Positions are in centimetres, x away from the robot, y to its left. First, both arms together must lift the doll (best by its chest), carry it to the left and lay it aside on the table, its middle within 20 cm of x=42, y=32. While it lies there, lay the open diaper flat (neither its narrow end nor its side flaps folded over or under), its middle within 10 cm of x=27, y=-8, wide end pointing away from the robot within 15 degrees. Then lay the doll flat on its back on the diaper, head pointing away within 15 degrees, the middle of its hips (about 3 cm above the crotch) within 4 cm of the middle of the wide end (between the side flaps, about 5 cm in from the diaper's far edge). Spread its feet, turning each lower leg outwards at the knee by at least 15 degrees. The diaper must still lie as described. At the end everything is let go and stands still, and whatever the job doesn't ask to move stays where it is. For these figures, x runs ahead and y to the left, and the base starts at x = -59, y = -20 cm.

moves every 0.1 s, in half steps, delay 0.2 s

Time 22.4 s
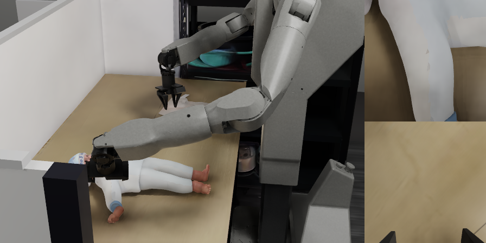C525 R486723765506599490418499442046e565654840 L437719604495582556600500508089e545651586 E500549

R554496598511474507500e563448564 L504494483
R558500597511474507500e569448559 L502494484
R541502563506480503500 L502496488
R545500566507480505500 L504494485
R533500552505484503500 L502494488
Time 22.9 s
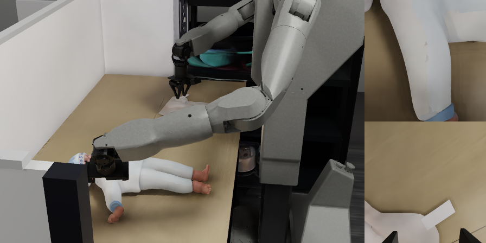C525 R497720787499600498435498424043e579641855 L438718601495582557600500508089e545650585 E500549

R546500568507478505500 L504492483502500502500
R536502558506484503500 L502496488
R546500574507482505500 L504496485
R536500556505484503500 L504500487e499488490
R545500566505478505500 L504496485502500500500e498484488
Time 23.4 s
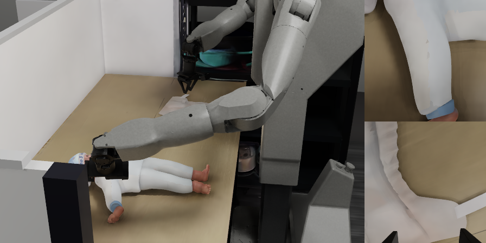C525 R503720801493600502446498416043e590631863 L438716600495581558600501508089e545649584 E500549

R538502555505484503500 L502494484
R549500576506482503500 L498490482
R535500550505486503500 L498492488
R545500563507480505500 L500492486
R541502561507480505500 L500494486
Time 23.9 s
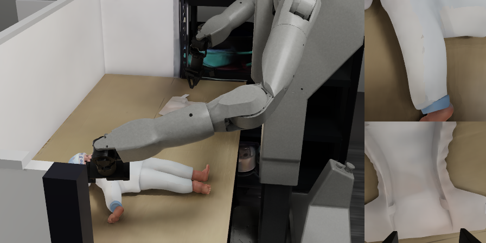C525 R511718815486599503460498408043e601620868 L438715598495580559600500508089e545647583 E500549

R542502553504484501500 L500494488502500500500
R527502535504494499500 L501496490
R512502513 L499498494
R506504499
R505506495
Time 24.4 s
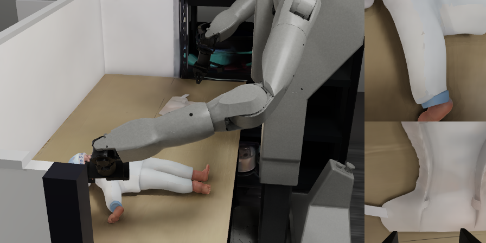C525 R517718826482598506470500405043e608611871 L439714596496580560600499508089e545646582 E500549

R505506495
R505504495
R503502495
hold
hold
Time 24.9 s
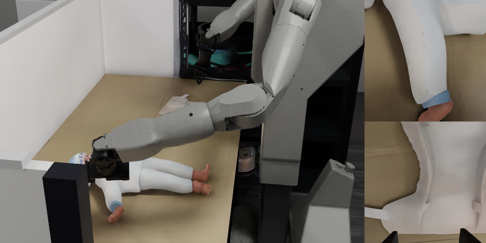C525 R517718825483598505470500405043e608612871 L439714596496580560600500508089e545646582 E500549

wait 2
R498512498
R497524496
R493552493
R489572493
R487584494500500498500
R486586490
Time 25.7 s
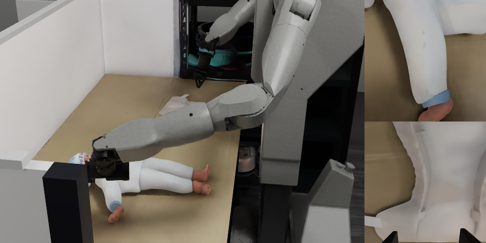C525 R516726825483598506471500404043e606617869 L439714596495580560600500508089e545646582 E500549

R485576496
R488566500
R490550501
R490540503
R492526503
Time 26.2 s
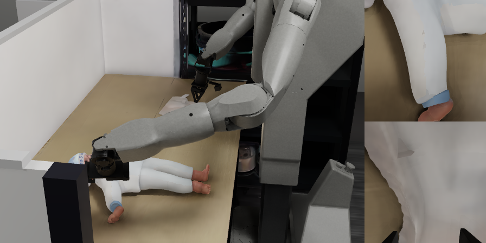C525 R514744823484599505471500404043e600627866 L439714596495580560600500508089e545646582 E500549

R494518503
R496508503500502500460
R496504503500502500460
R498500502500500500471
R499500504500500502491
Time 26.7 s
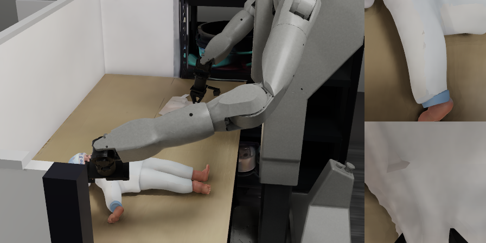C525 R513748823484599504471500404010e599631864 L439714596495580560600500508089e545646582 E500549

R497500505500502502491
R499500504500502500491
R499500504
hold
hold
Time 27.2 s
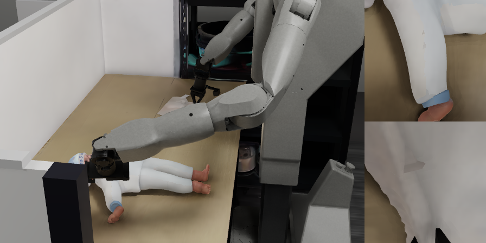C525 R513748824484599504471499404009e599631864 L439714596495580560600500508089e545646582 E500549

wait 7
R500496498
R499492496
R496488482
R492486469500496500491
R481484434500494502491
R471486409498492502491
R463492378496488501491
R459494366496488501491
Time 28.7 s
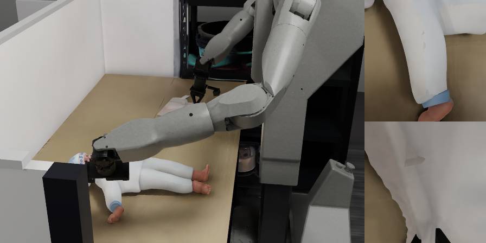C525 R511746816485599507472502404009e596634862 L439714596495580560600500508089e545646582 E500549

R457496363496488503491
R459496360494486503491
R463498366496486501491
R462498368498488500491e449570436
R459496366498488500491e448570430
